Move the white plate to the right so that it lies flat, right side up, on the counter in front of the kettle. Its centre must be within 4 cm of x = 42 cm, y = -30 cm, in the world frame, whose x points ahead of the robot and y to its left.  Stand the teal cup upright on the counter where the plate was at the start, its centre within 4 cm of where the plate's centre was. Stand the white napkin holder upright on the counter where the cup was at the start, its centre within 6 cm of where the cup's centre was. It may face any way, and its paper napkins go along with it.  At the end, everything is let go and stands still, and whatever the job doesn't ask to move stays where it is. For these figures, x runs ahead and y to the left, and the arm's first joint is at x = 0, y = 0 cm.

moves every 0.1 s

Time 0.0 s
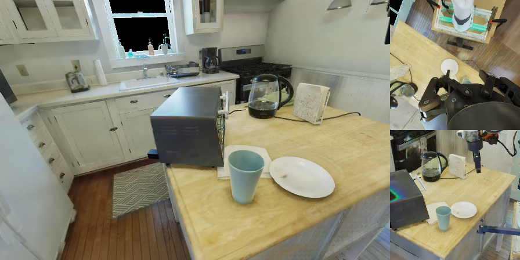C528 R574510319520598497441509420087e656442249

R497515502500495501495
R494529504499489501495
R494530504499489501500
R494537505499486502500
R494540507499483503500
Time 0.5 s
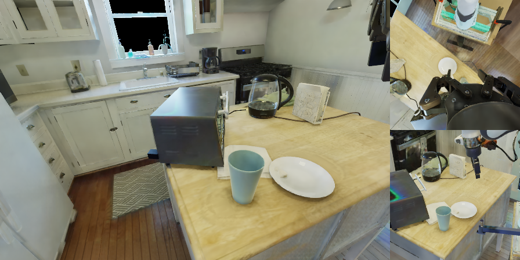C528 R572518319519598497450508414082e655442251

R493545509499479503491
R494548509499476503491
R494549509499474503489
R494548509499473504500
R494546509499473504493
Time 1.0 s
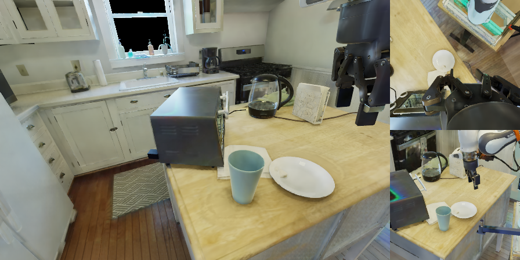C528 R568536322516599500476504403069e654441255

R494545509499473504500
R494544508499472504492
R493544508499472504500
R493543508498472504493
R493543508498472504500
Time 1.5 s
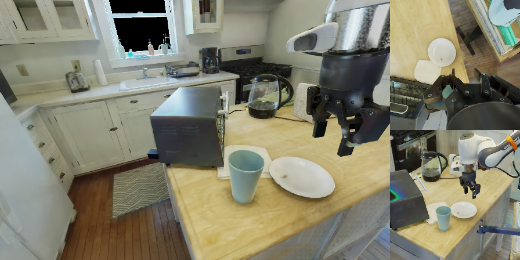C528 R566551324511599501506501400061e651440260

R493543509499472504493
R492544509499473504500
R492545508499473503493
R492546508499472503500
R491547508499472503492
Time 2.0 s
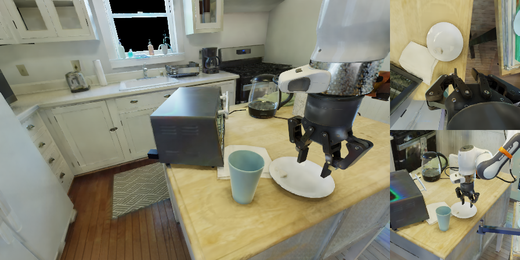C528 R563568326506600502542499409049e642439269

R491548509498473503495
R491546509498476503492
R492542508499479503495
R492536507499483503500
R493529505499487503495
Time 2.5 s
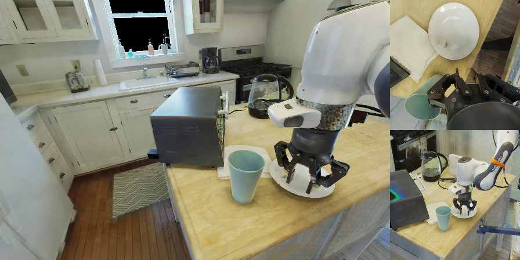C528 R560584328503600501565499424040e630440278

R493523504499490503500
R494518504499492503500
R494514504499493502500
R494511504500494502500
R494509505500495502500
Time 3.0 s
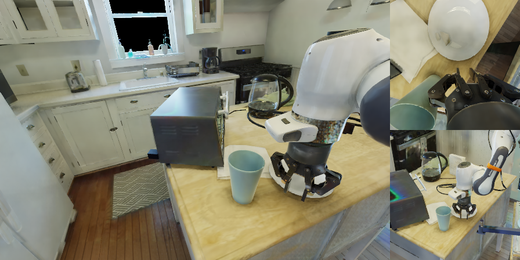C528 R560591329502600500571499430036e624441282

R493509505500496502500
R494509505500496502500
R494508505500496502500
R495505504500497502500
R495502504
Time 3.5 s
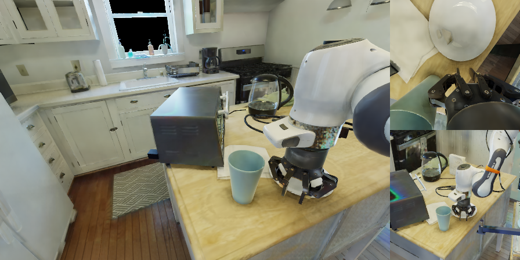C528 R559594329502600500574499433036e621442284

R496500504
R496499504
R496499503
R497500503
R498500502
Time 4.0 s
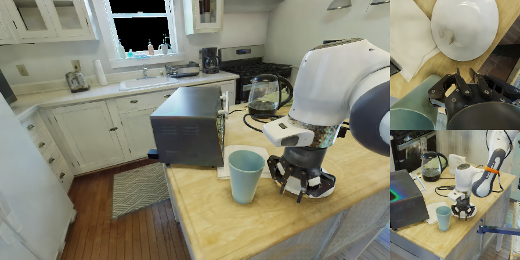C528 R558593330500600500575500433036e621442284

hold
hold
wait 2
R500505501
R499511502
R501515504500501500500
